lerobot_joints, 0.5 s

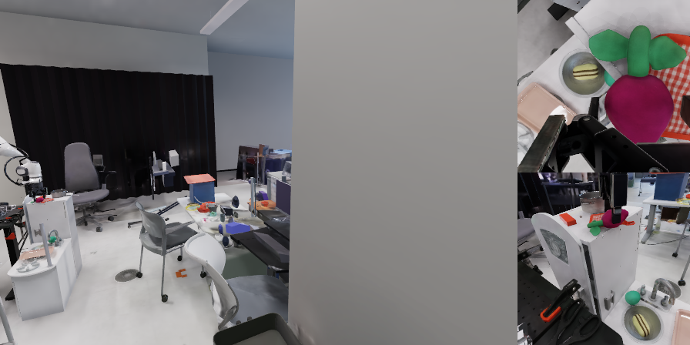R joints 9 16 -21 -129 9 144 19, 526 -115 28, -2 0 -100, 61 79 -1, 76. Camera 1527 -2984 790, 36 91 -22, 93 -36 0
{"j1.pos": 9.0, "j2.pos": 16.0, "j3.pos": -21.0, "j4.pos": -129.2, "j5.pos": 8.9, "j6.pos": 143.6, "j7.pos": 18.8, "grip.pos": 87}

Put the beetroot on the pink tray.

{"j1.pos": 8.1, "j2.pos": 15.8, "j3.pos": -20.1, "j4.pos": -130.5, "j5.pos": 9.7, "j6.pos": 145.7, "j7.pos": 17.0, "grip.pos": 86}
